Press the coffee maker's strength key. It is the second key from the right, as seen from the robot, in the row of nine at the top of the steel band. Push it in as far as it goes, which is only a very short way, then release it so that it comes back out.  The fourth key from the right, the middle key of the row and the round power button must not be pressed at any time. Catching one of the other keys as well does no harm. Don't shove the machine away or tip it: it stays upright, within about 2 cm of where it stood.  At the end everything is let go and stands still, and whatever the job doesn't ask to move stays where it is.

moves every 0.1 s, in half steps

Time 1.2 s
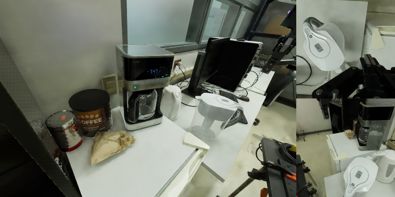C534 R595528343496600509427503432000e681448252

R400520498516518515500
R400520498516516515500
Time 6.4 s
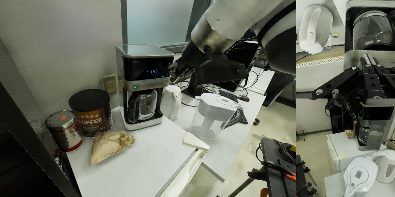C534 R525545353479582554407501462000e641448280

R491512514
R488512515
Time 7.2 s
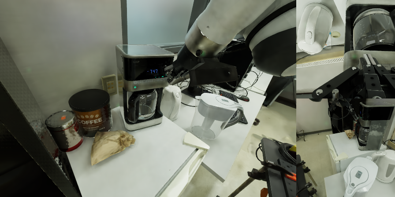C534 R524548357480582554407502463000e638449284

R482510514499500504500
R484510513
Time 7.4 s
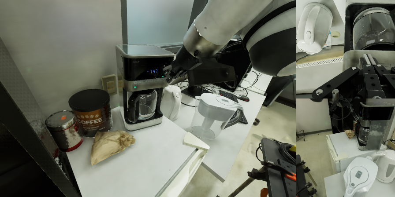C534 R523548358480582554407501463000e637450285

R482510514
R482510514
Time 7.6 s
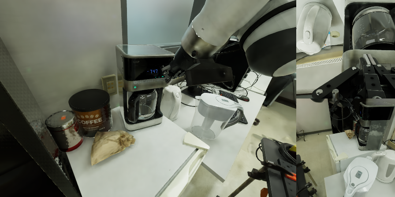C534 R522549358480582554407501463000e637450286

R484508513
R484508513
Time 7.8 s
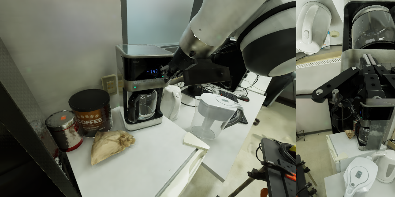C534 R521549359479582554407501463000e636451287

R484508515
R484508513
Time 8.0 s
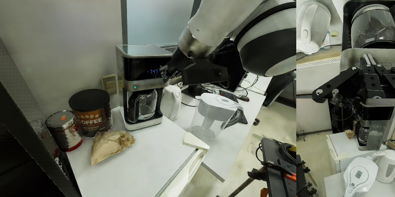C534 R520549360479582554407501463000e635451288

R484508513
R484508513
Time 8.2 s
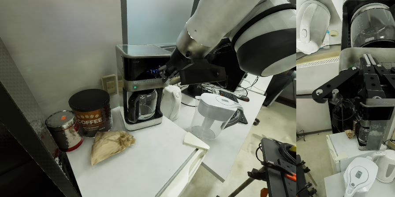C534 R519550361479582554407500463000e634452289

R485508511
R485508511
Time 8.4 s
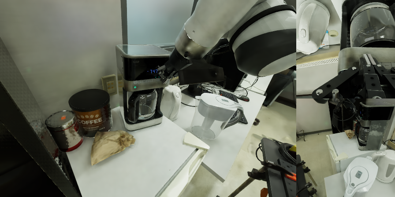C534 R519550361479582553407500463000e634452289

R484508515
R500500500
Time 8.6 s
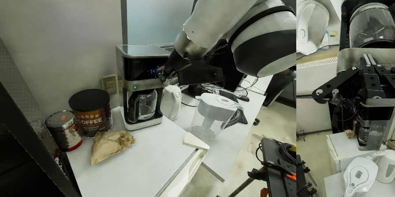C534 R518551361479582553407500463000e634452289

R500500500
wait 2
R505496487
R511492472
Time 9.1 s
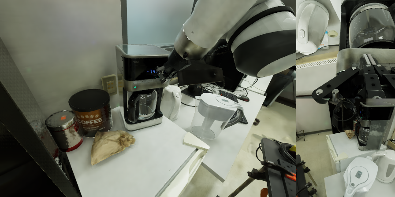C534 R518551361479582553407500463000e633452289

R520474454500500500540
R529458440500500500540
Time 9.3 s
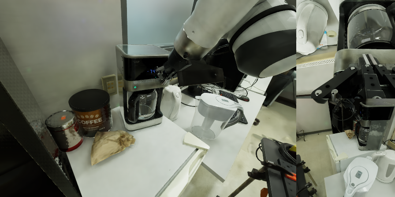C534 R518550359478582553407500462009e634452288

R537440435500502500540
R543428433499502497540
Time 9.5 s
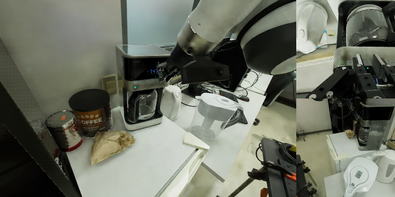C534 R518545355478581554407499463028e636450285

R541432443499500497540
R537440454498498495540
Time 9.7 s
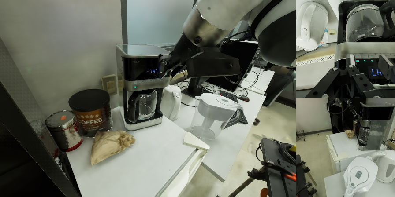C534 R519539352478581554407499464048e639448281

R533464470498498495540
R527486478498496495536
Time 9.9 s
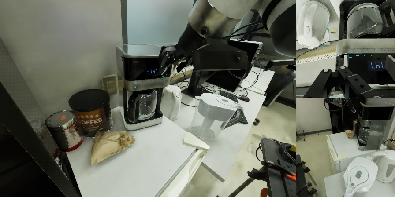C534 R521536351479581555406499465068e641448279

R522502483495496496526
R519508484495496496516
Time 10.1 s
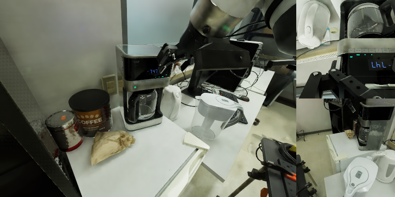C534 R521536351479581555406499465085e641447278

R516506485495496496506
R516504487495496496500
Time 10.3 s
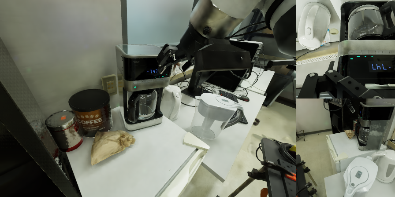C534 R522536350479581554407500464088e641447278

R515500489
R511498493
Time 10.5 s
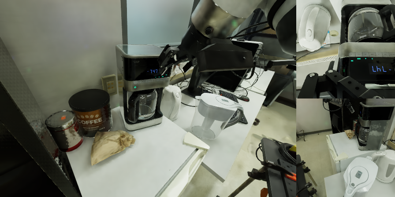C534 R522537349479582553407500464088e642447277

R508498497
hold
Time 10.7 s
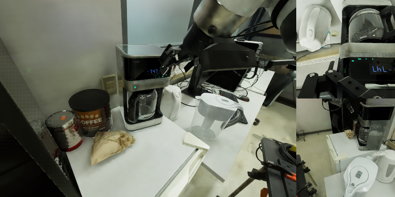C534 R523536349479582553407501463088e643447276

hold
hold
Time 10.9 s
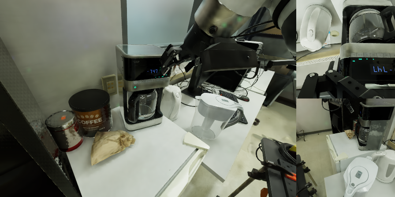C534 R524536349480582553407501463088e643447276

R497500503
R496500500
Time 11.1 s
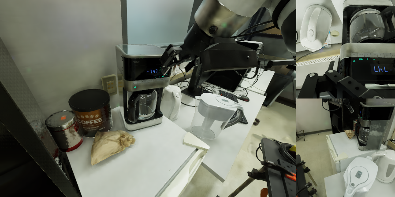C534 R524536349480582553407501463088e643447276

R494500500
R494500500
R494500500
R494500500
R496500500
R496500500
R496500500
R496500500
R496500500
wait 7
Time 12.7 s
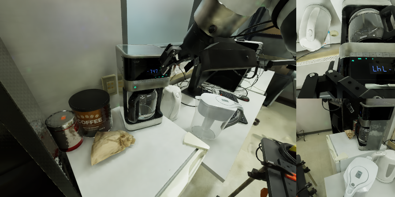C534 R523536349479582553407500463088e643447276

hold
hold
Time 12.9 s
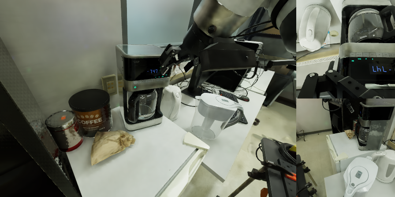C534 R523536349479582553407500463088e643447277

hold
hold
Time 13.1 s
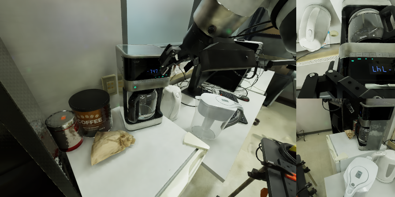C534 R523536349479582553407500463088e643447277

hold
hold
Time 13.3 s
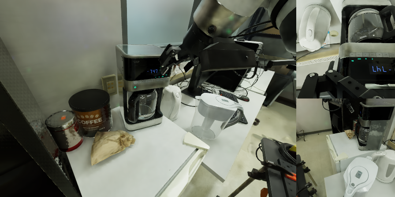C534 R523536349479582553407500463088e643447277

done
